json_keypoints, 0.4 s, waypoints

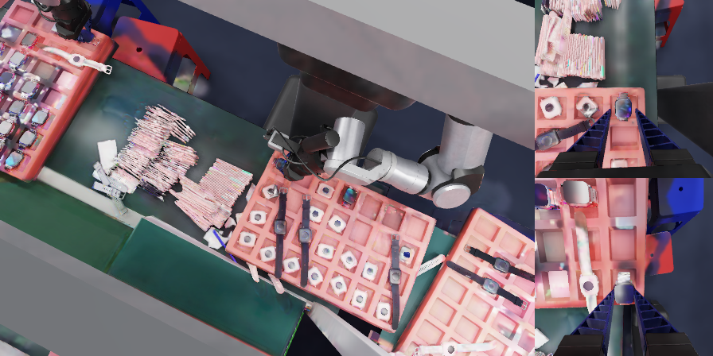R 90 -777 90, 2 -28 -96, -100 -4 -1, 35. L 198 -51 91, 5 -47 -88, -100 1 -6, 46. Camera 453 14 1086, -19 -9 -98, -42 91 0
{"right": {"points": [87.9, -743.7, 205.0, 118.0, -775.8, 90.0, 63.0, -777.8, 89.3]}, "left": {"points": [191.8, 5.1, 196.5, 164.6, -50.6, 88.6, 230.5, -51.4, 92.5]}}

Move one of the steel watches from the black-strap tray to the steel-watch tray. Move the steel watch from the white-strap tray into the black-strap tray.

{"right": {"points": [87.2, -744.4, 190.6, 113.3, -776.6, 75.6, 66.7, -778.4, 74.9]}, "left": {"points": [191.8, 5.3, 196.3, 164.3, -50.6, 88.5, 230.9, -51.3, 92.5]}}
